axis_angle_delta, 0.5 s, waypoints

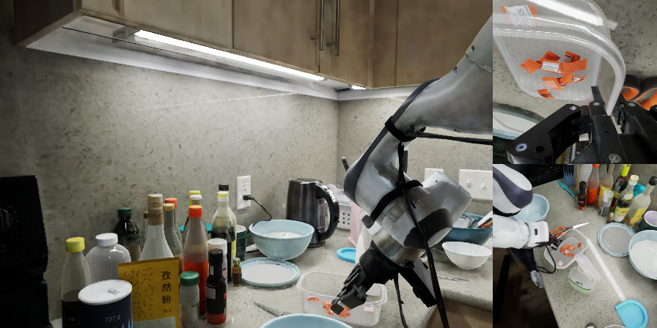R 702 -1 43, 48 32 -82, -66 75 -10, 15. Camera 180 486 409, 89 -45 -9, -45 -89 0

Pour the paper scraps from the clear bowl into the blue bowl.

position: -0.2 0.3 3.7; rotation: -0.28 0.36 -0.89 0.8; gripper: 0.0
